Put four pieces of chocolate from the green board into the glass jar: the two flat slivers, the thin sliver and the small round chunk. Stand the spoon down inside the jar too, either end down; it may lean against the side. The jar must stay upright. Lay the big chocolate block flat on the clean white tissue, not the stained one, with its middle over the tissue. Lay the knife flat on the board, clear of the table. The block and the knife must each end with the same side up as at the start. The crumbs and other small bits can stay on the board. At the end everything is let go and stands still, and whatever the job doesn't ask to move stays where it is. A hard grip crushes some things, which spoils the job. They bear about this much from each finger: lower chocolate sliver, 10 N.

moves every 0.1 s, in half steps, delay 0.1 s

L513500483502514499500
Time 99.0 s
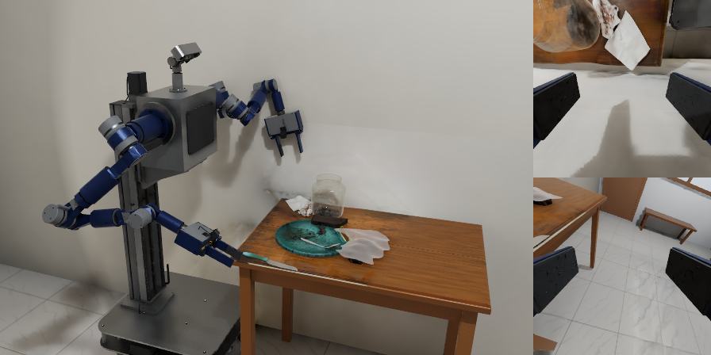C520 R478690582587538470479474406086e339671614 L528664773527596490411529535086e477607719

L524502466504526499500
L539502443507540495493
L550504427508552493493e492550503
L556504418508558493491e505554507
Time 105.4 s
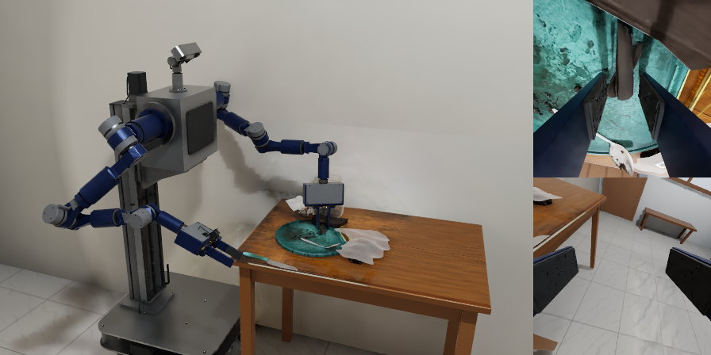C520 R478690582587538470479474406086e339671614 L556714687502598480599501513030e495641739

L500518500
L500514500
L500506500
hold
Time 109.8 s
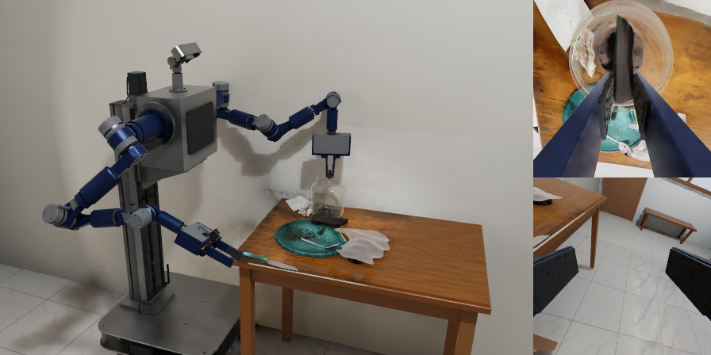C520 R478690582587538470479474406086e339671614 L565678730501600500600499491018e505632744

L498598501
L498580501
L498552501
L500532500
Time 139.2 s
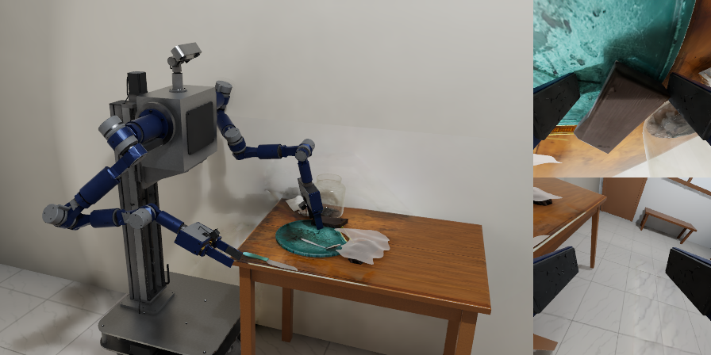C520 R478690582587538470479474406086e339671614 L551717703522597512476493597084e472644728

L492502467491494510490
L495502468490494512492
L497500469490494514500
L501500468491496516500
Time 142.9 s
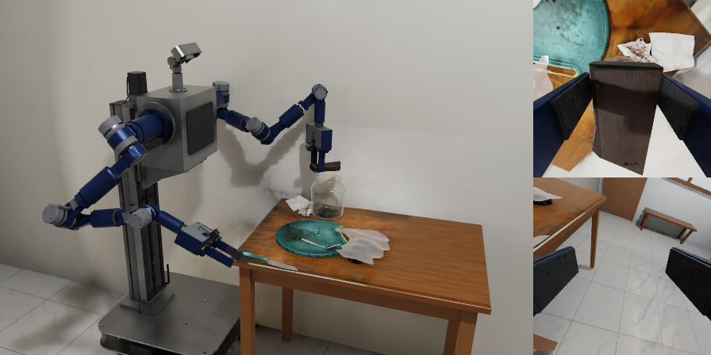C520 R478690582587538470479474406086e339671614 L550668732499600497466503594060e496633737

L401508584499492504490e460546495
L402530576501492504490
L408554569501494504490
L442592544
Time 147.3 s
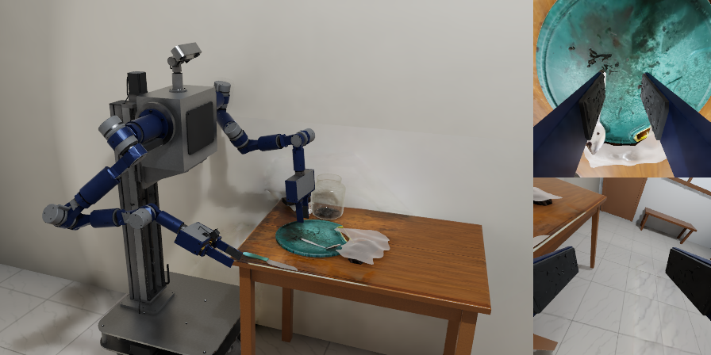C520 R478690582587538470479474406086e339671614 L536702675511599494555499584031e476638726

L521538439489526487500
L520556491490504491500
L510546505
L501524502
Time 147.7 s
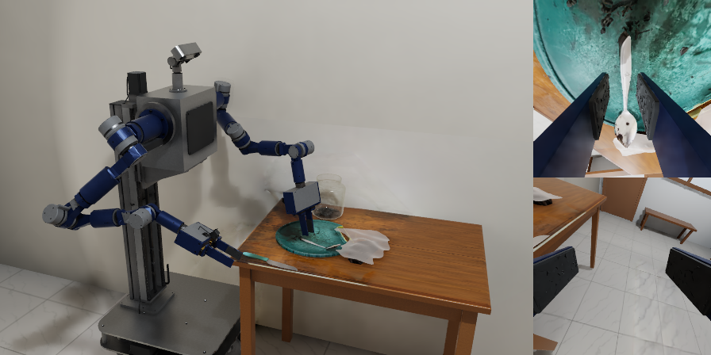C520 R478690582587538470479474406086e339671614 L540710664518597484567500574025e477639727

L500508500
hold
hold
hold
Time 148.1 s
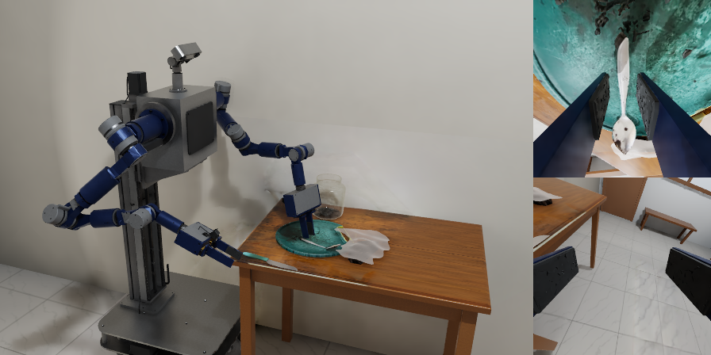C520 R478690582587538470479474406086e339671614 L540712664518597484567500574025e477640728

hold
L502514499
L504530501499500503500
L503526501
L503516501
L502512499
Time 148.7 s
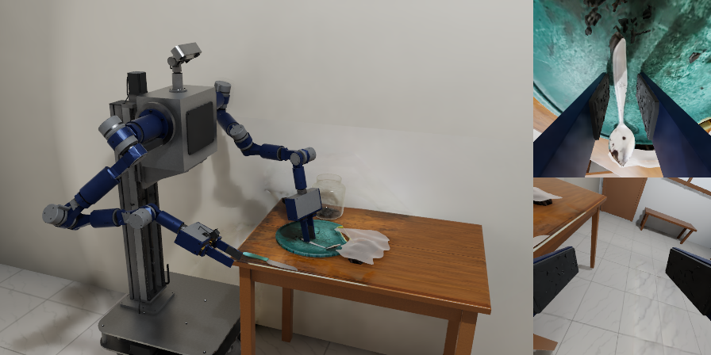C520 R478690582587538470479474406086e339671614 L541716664517597483567501574025e479641729

L500512500
L500506500500500500475
L500500500500500500475
L501502502502500499487
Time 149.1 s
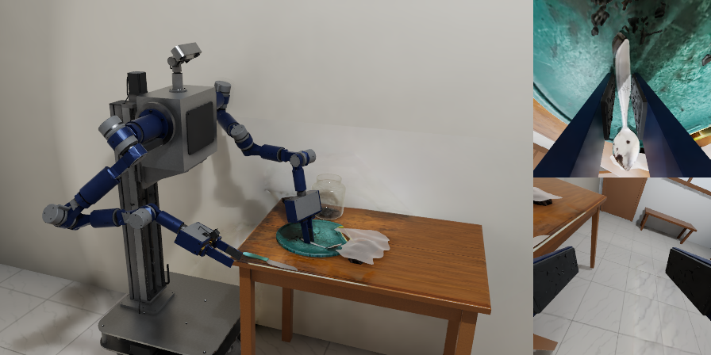C520 R478690582587538470479474406086e339671614 L541717663517597482567502574015e480641729

L503502501502500499487
L503500501500500500487
hold
hold
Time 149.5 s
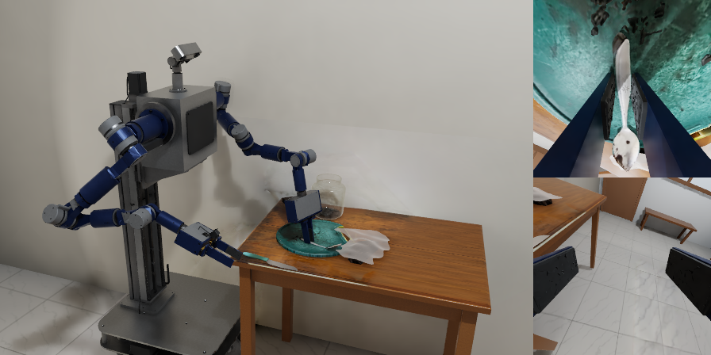C520 R478690582587538470479474406086e339671614 L541717664517597483567501574015e480641729

hold
hold
L499474503
L499448503
L503426514508508499490
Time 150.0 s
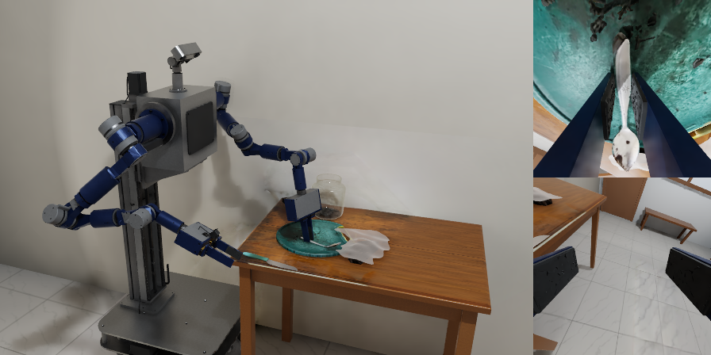C520 R478690582587538470479474406086e339671614 L540715665517597484567501574015e480640729

L510408528515516499490
L519400546525526499490
L524396561533532499490
L527396565533532497490
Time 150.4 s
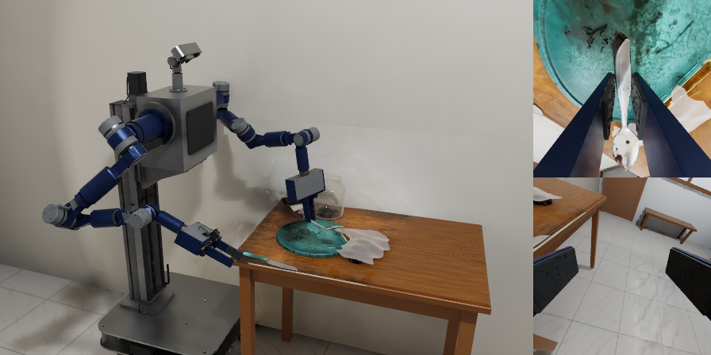C520 R478690582587538470479474406086e339671614 L542695672515599496578491562015e484631727

L529394564531532493490
L527396565533532492490
L525396565533532490490
L528396566535530490490e502460495
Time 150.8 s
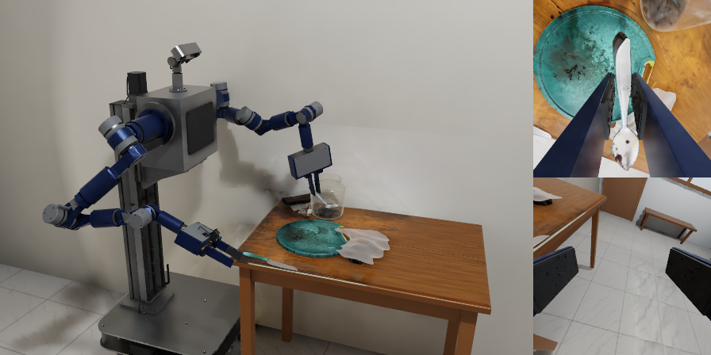C520 R478690582587538470479474406086e339671614 L548673687521596516590474536015e491618727

L527402569537530491490
L532410578542530493490
L535424585547530496490
L541440596552532503490
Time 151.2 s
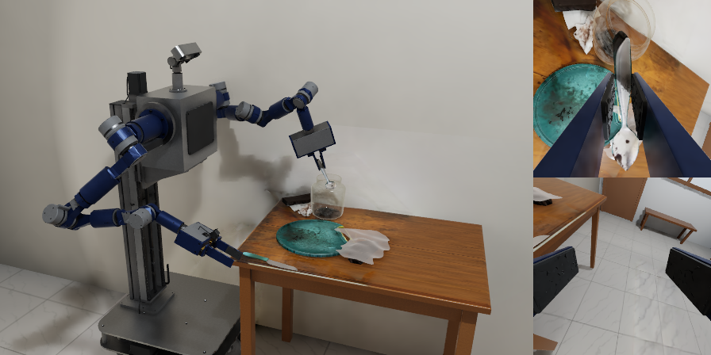C520 R478690582587538470479474406086e339671614 L555653703533586538593463502015e492612727

L542456604556530508490
L545474609555530512490
L547486613554530515490
L546494611550530516490
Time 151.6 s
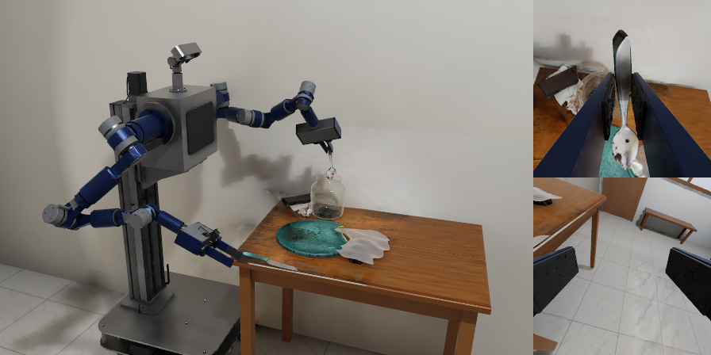C520 R478690582587538470479474406086e339671614 L565644726541568561591477465014e494617730

L545498607547530517490
L533500582533522509490
L523502558520514503490
L510502528511508500490
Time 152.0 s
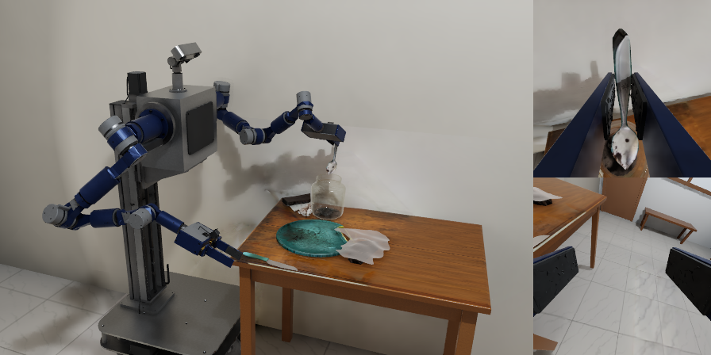C520 R478690582587538470479474406086e339671614 L573643746548552570583498444014e494634736

L503502508e490508497
hold
hold
hold
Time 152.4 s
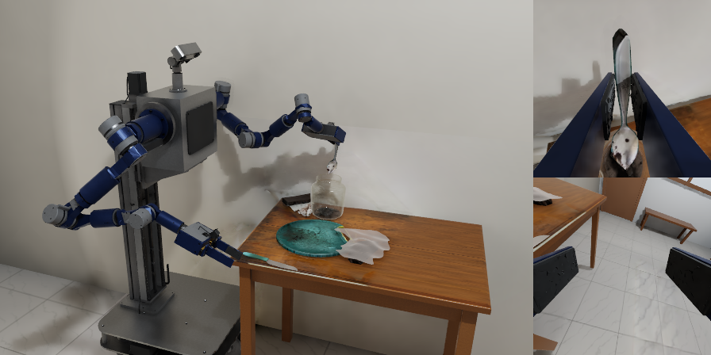C520 R478690582587538470479474406086e339671614 L574643748550550571582500443014e492638737

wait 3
L493530492
L487558481
L484596474
L485618471
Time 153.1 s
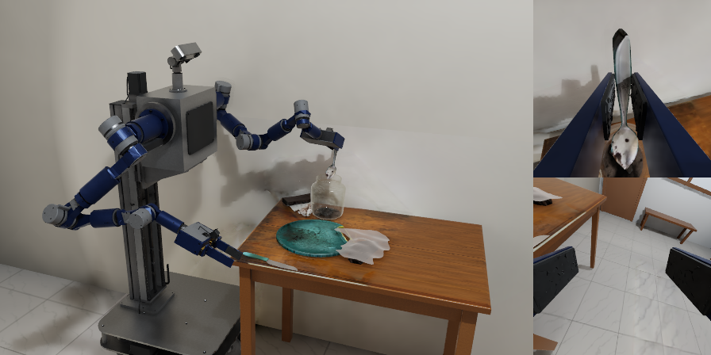C520 R478690582587538470479474406086e339671614 L573651745550549571582499443014e490641737

L485622476
L486616479
L491586486
L495554491
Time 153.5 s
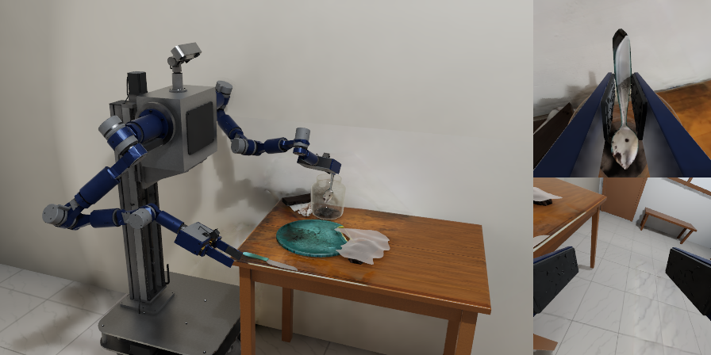C520 R478690582587538470479474406086e339671614 L570676741550550571582500443015e485646737

L499536496
L499528498
L499514498500500500519
L500502500500500500519
